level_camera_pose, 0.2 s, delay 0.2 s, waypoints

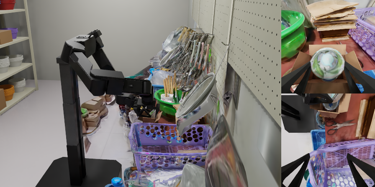R 35 665 1460, 2 99 17, 99 0 -11, 99. L 64 745 1662, 84 51 -19, -22 1 -97, 82. Camera 853, 0 34 94, 100 0 0
R509666615502599517599500489099 L516686665584551481478501403082

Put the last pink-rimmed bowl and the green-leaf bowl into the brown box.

R509666615502599516599500489100 L515691666576563483478501402076
